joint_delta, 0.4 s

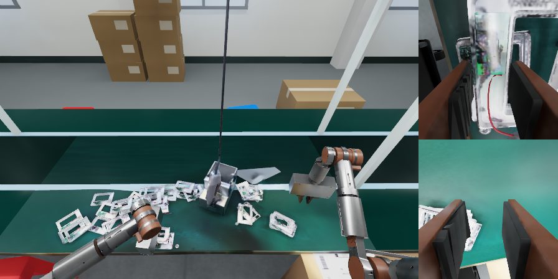R joints -72 86 111 -93 -5 107 0, 618 -398 128, 7 -8 -99, -18 -98 6, 23. L joints -95 -93 134 -95 3 98 -140, 489 214 41, 9 4 -100, 99 -10 8, 24. Torso joints 581. Base. Camera 153 1 865, 75 0 -66, 0 -100 0

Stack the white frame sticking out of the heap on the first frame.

R500500500500500500500499 L512460491507530512454496 B500500500
